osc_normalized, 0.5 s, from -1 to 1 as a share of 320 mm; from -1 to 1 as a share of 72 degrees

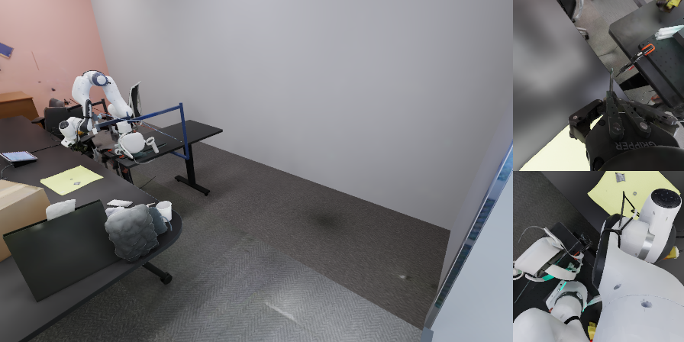R 376 -32 88, -27 -40 -88, -84 54 1, 6. Camera 995 2443 1024, -67 -57 -47, -65 76 0

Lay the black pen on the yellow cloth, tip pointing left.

[0.336, 0.194, -0.054, -0.091, 0.007, 0.304, 0.99]
